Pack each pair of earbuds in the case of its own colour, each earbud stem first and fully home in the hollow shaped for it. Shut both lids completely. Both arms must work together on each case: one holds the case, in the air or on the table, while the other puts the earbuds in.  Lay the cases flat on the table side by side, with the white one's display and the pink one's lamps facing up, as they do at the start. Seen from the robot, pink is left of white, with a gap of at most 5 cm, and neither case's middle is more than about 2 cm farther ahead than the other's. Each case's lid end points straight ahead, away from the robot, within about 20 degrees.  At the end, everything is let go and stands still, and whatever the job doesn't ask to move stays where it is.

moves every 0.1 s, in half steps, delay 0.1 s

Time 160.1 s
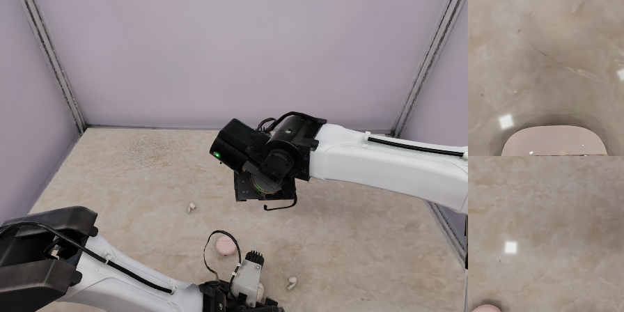C541 R515618360501580561600497502062 L508661322526567570593502464076

hold
hold
L501498499499500501492
L500498500499500501492
L500498500499500501484
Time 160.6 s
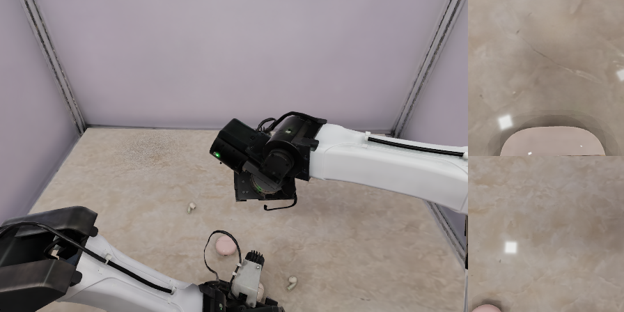C541 R515618360501580561600497502062 L509661322526567570593501464072

L500498500499500501484
L501498499500500500484
L501498499500500500484
L501498499500500500487
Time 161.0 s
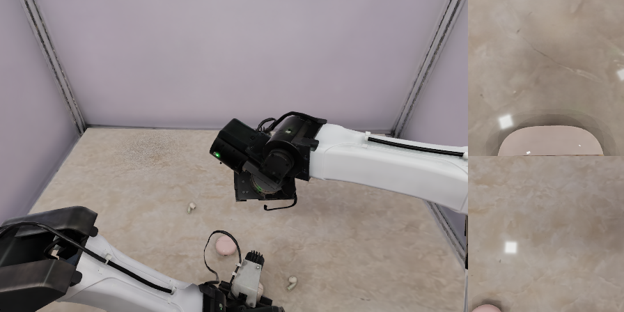C541 R515618360501580561600497502062 L509661322526567570593502464054

L501498499500500500488
L501498499500500500492
L503498500500500500492
L503498500499500499492
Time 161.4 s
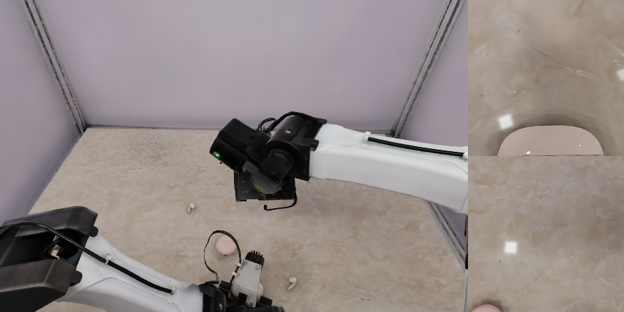C541 R515618360501580561600497502062 L509661322526567570593502464053

L503498500
hold
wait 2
R500500500500500500492 L523462499501500487490
R500500500500500500492 L542424499501500476490
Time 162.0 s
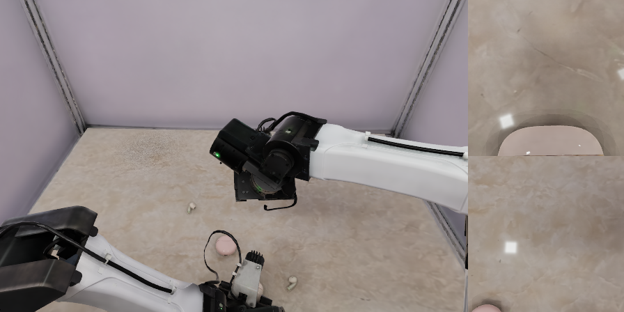C541 R515618360501580561600497502060 L509661322525567569593502464053

R500500500500500500484 L568404509493508458490
R500500500500500500484 L587392519488518442490
R501492501496492499484 L589406534484538435490
R504484501490484496484 L586426546485554431490
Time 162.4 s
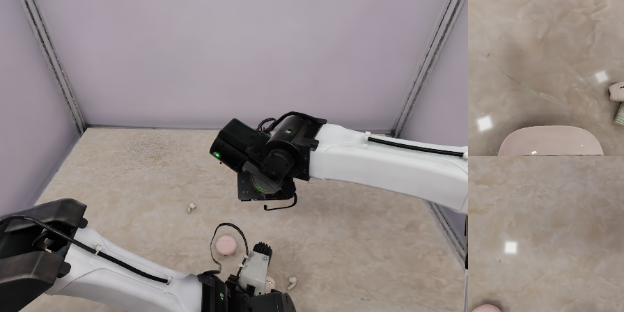C541 R515618360501580561600497502040 L516654324537567565591488461053

R511460502481462493484 L571434542497568434490
R518432501474440489484 L567420531511578430490
R520402494473420494484 L558386514529582426490
R521384481474404498487 L550352503544584418490
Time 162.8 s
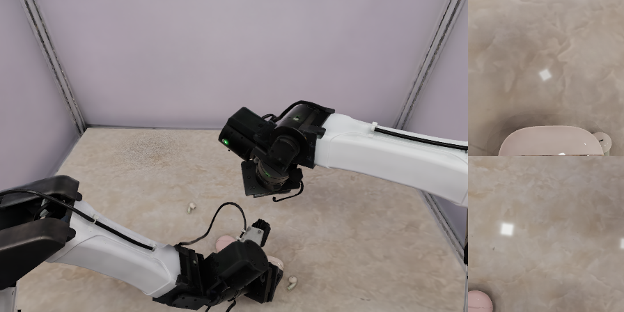C541 R517617362497585552598493516017 L520654333563561548575466444053

R506388462483394506490 L524334495560580416490
R489392448493386513493 L501324490570574414490
R468414434506384522500 L473330480578568420490
R453430428515382528500 L454336467584564425490
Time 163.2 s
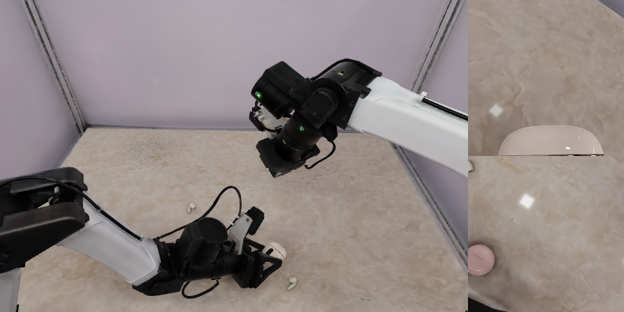C541 R519604360474590536579499561000 L520644337591530529539462416053

R449470408518384531500 L439366457583558438490
R445500396521384533500 L431396448579552451490
R457530380518390531500 L440424449565542463490
R468540371515394531500 L453444453551534472490
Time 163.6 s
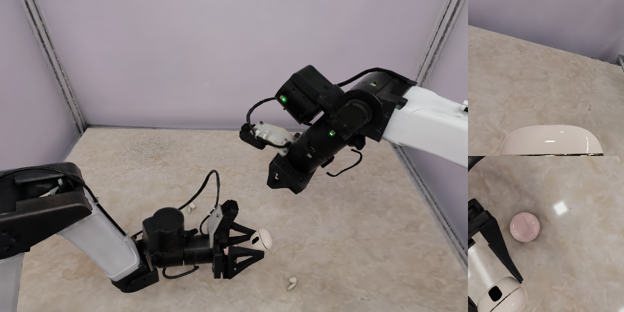C541 R517608348456587520547503588000 L512635336599507514516481403053

R474522390514414529500 L475454457538526478490
R476502412511430529500 L487464458525520482490
R473478447512454528500 L493474461518514487490
R472468465509468525500 L493482466512510490490
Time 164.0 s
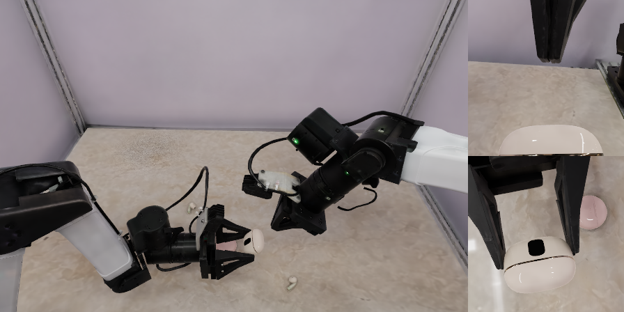C541 R518618332447584502510504599000 L509630332600498504504494400053

R471466473508478521500 L492486473510508493490
R472464477506482517500 L494488475508506491490
R477468478505486515500 L492488476507506493490
R481470479503488514500 L494488478507506493490
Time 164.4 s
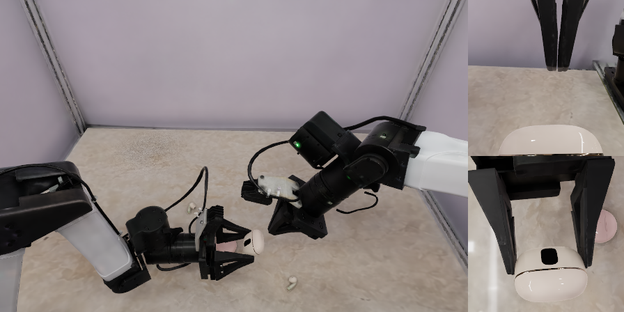C541 R517618331444583501505502600000 L509630332600498503503495400053

R483470484503488514500 L492488479507506493490
R484470482503488514500 L495486482507506493490
R484470482503490514500 L495486487507504493490
R485472486502492513500 L498490493504502496490
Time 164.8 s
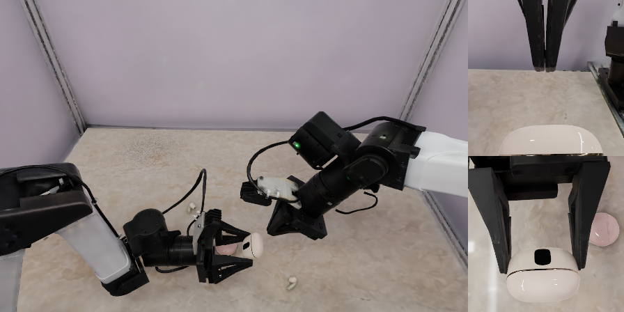C541 R516617330442582500502502600000 L508629329600496501500497400053

R490478490502494510500 L499496499
R496490496 L500500500
hold
hold
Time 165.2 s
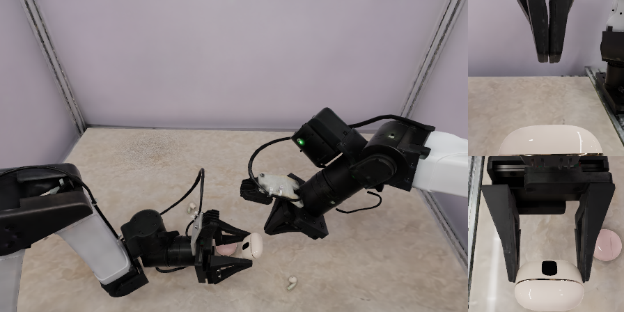C541 R515614328439579499499501600000 L508628329600494500500499400053

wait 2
R490512507498506487500
R478524512496510477500
R461536513496512469500
R454548514498514465500
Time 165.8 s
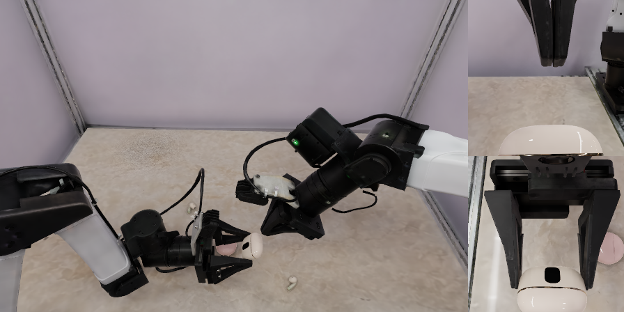C541 R510615328442581497498502600000 L508628329600494500500499400053

R474558514499514469500
R495558514502514477500
R516536521502514489500
R525518526504512496500
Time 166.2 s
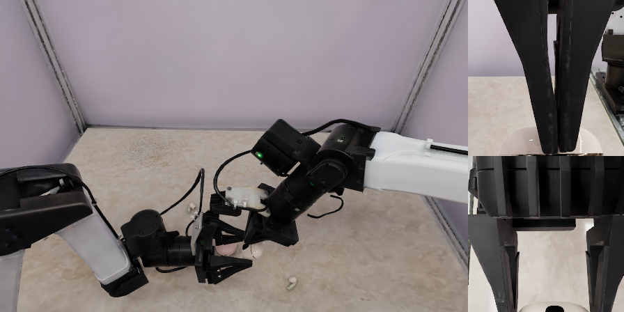C541 R506621328449586497500503600000 L508628329600494500500499400053

R525516523503510497500
R525508520504508498500
R529508516503508497500 L500496500
R533510509500506494500 L500494500
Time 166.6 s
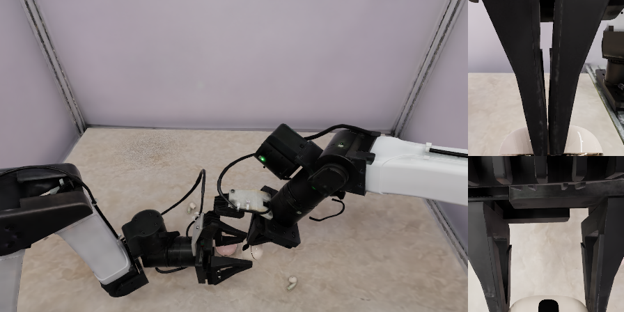C541 R507623329449586498502503600000 L508629329600496500500498400053

R534510507500506494500 L500494500
R534510507500504494500 L500492500
R533512509500504494500 L500492500
R530512509501504496500 L500492500
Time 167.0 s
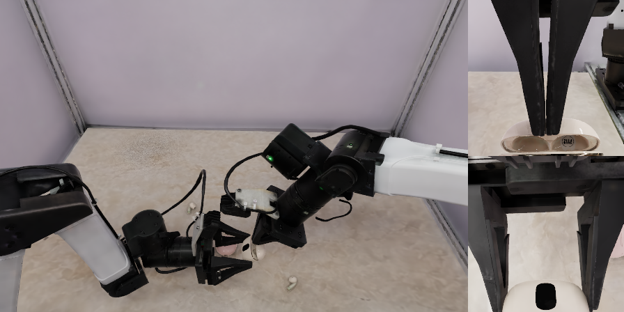C541 R510623329449586499503502600000 L508629329600496500500498400053

R531498508500504494500 L500492500
R536484506500504494500 L500492500
R531472502499502504500 L500492500
R527462495500500514500 L500496500
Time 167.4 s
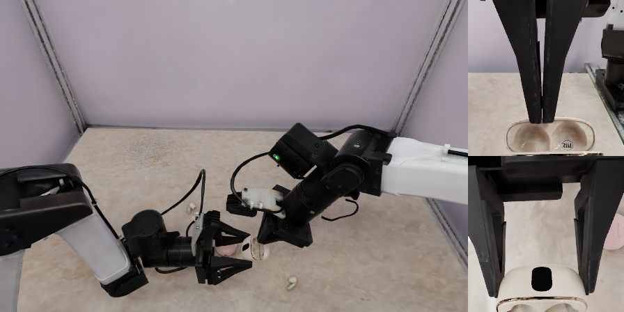C541 R513623329449586500503502600000 L508629329600496500500498400053

R520454494501500523500
R515456492501498525500
R508472500499500518500
R502488504499500513500
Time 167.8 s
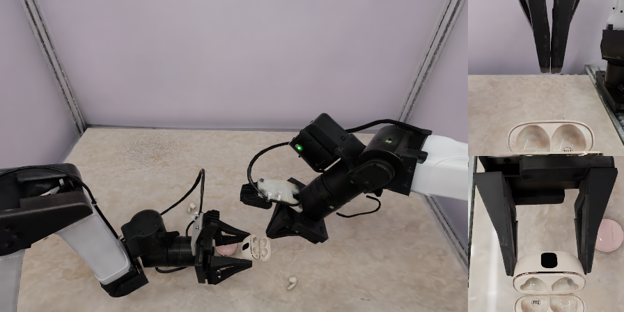C541 R516615328440580500502501600000 L508628328600495500500498400053

R500500506
R502506504
R504504507
R504504507
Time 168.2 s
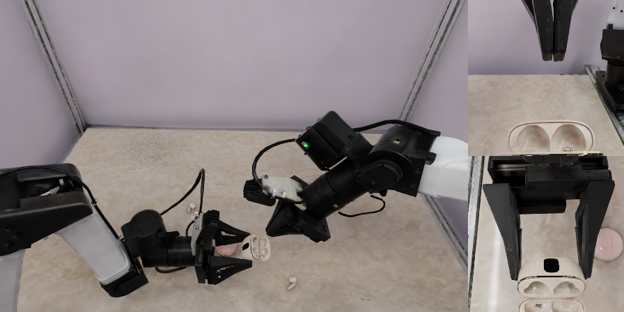C541 R515614328437578500501502600000 L508628328600495500500498400053

R504504507
R503504503
hold
hold
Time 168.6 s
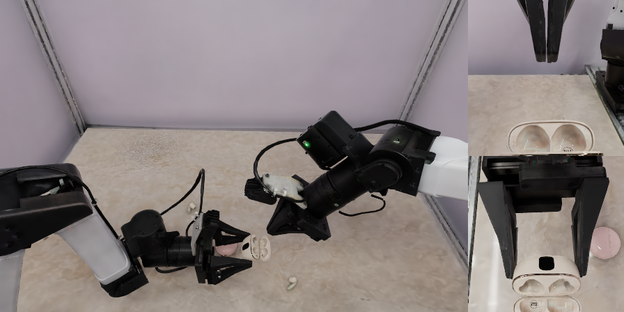C541 R516615329437578500502502600000 L508628328600495500500498400053

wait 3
R507478504501500501500
R514458508504500504500
R483464550506504508500
R446470587507506513500
R416500613506508511500
R403536623503508508500
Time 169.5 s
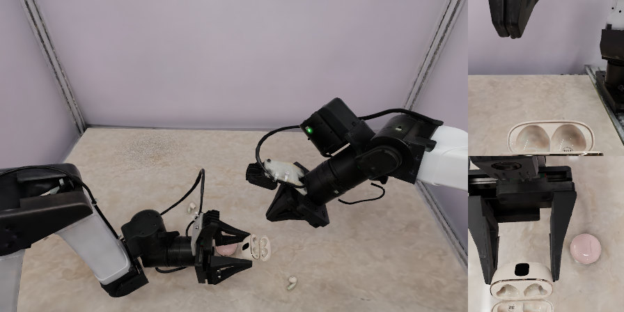C541 R514611336435575504505500600000 L508628328600495500500498400053

R406556623502508507540
R408550627506508511540
R405546630508510515538
R406552629508510515509
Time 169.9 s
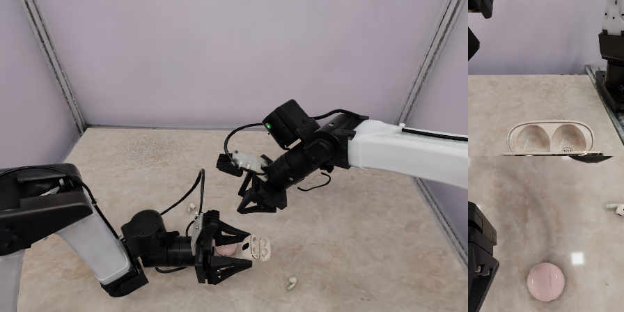C541 R500624356434575506509500600042 L508628328600495500500498400053

R413568621506510514505
R420580617505510513500
R429592598502510510500
R433596583500508508500
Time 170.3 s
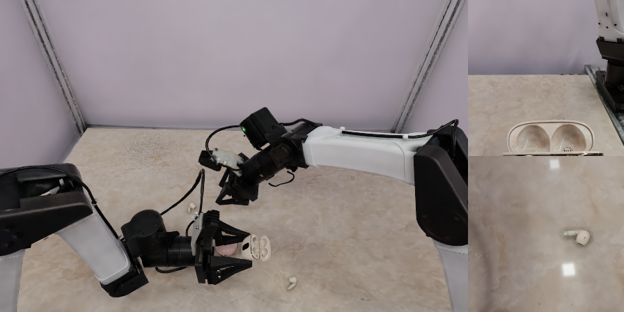C541 R490637371433573509513500599047 L508628328600495500500498400053

R442576547497506506500
R447554519499502504500
R465518511
R479494519503504506500
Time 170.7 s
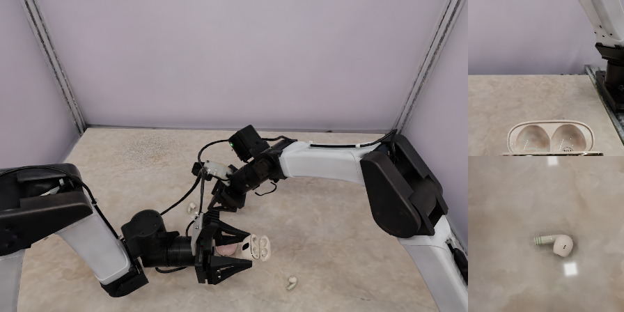C541 R485653378433574508515502599047 L508628328600495500500498400053

R484484520503504506500
R489488520503506506500
R489494514502504504500
R489496512
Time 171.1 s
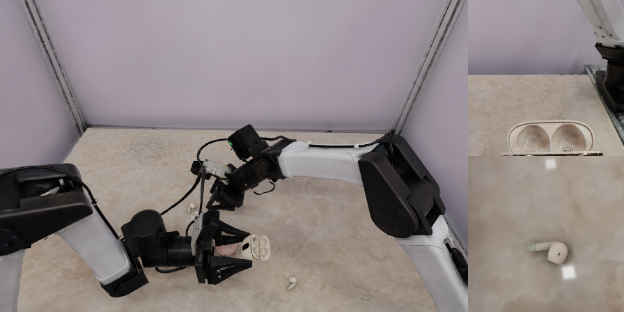C541 R484651379432573510515501599047 L508628328600495500500498400053

R490496510
R492498509
R492498509
R492498509
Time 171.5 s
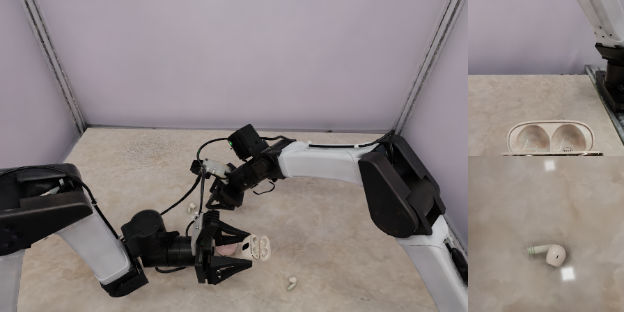C541 R484651379432572510516501599047 L508628328600495500500498400053

R493498507
R496502504
hold
hold
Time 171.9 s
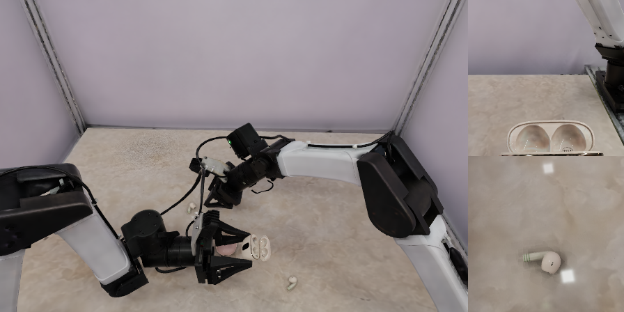C541 R483651380431572511517501599047 L508628328600495500500498400053

hold
hold
hold
R478512485497498497500
R457524473496494493500
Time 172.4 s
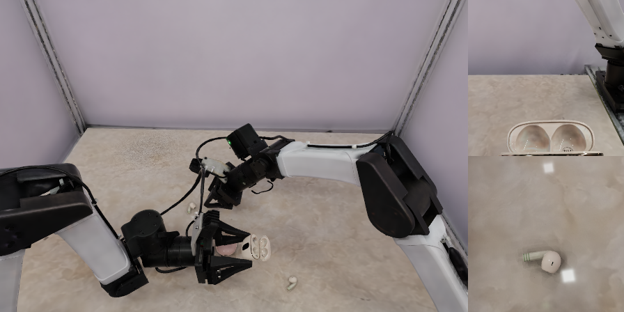C541 R482651380431572511517501599047 L508628328600495500500498400053

R435540472496494493500
R426556471494494492500
R438562475494498492500
R456560489495502490500
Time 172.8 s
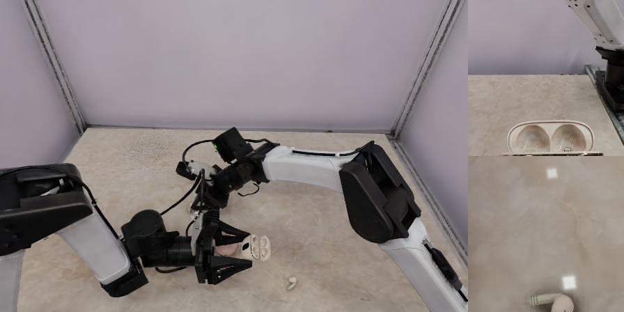C541 R470656379430571508513501599047 L508628328600495500500498400053

R482544508498506493500
R494524521503508497500
R502516518503506497500
R500514511
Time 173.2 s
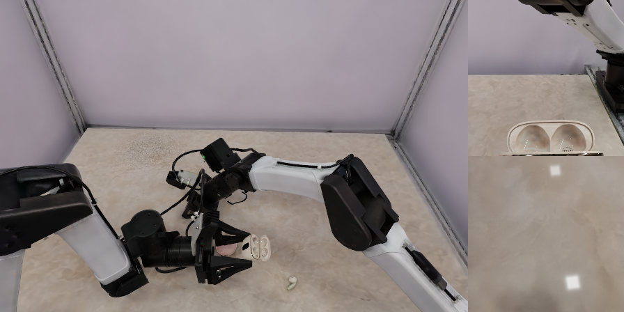C541 R467661379431572508514502599047 L508628328600495500500498400053

R499510510
R502510507
R503508506
R503504506
